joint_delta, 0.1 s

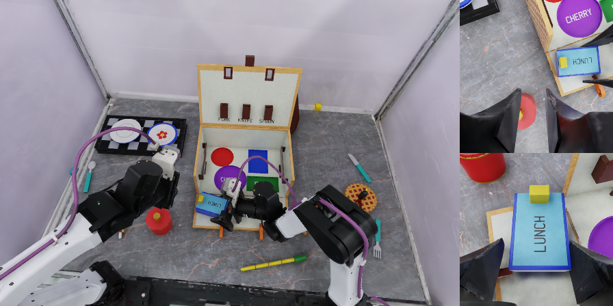R joints 40 114 37 55 -36 -12, 265 45 37, 19 94 -30, 98 -20 -2, 77. L joints -35 55 45 -31 -14 -10, 251 172 182, 74 -23 -64, -30 -95 -1, 29. Camera -83 -12 884, 55 3 -83, 8 -100 2

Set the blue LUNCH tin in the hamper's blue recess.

R506521523524505501501 L500500500500500500499
